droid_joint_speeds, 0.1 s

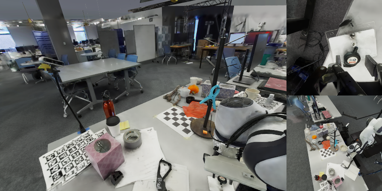R joints 25 31 -11 -136 9 159 78, 454 97 27, -10 -6 -99, 94 34 -11, 50. Camera 428 477 542, 71 -54 -45, -63 -77 -7

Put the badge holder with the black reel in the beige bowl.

[-0.01, 0.01, 0.00, -0.01, 0.00, 0.02, -0.01, 0.43]
